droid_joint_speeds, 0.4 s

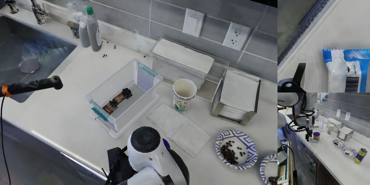R joints -70 42 83 -157 -73 136 112, 314 170 15, 0 0 -100, 57 82 0, 88. Camera 156 31 851, 40 40 -83, 71 -71 0

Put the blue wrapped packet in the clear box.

[-0.02, 0.02, 0.00, 0.00, 0.00, -0.01, -0.07, 0.59]
